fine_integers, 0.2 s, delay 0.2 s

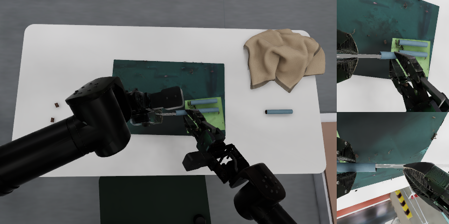R 427 -153 84, 77 37 -52, 63 -29 72, 17. L 426 -54 132, 2 -35 -93, -100 -5 -1, 6. Camera 308 -34 850, 17 -7 -98, -10 -99 5
42738,-15342,8436,18848,16797,13635,1739,42558,-5435,13224,20814,-19772,3885,631

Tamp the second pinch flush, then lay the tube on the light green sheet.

42656,-15576,8262,19120,17069,13237,1060,42508,-2694,14074,20740,-19718,3972,0
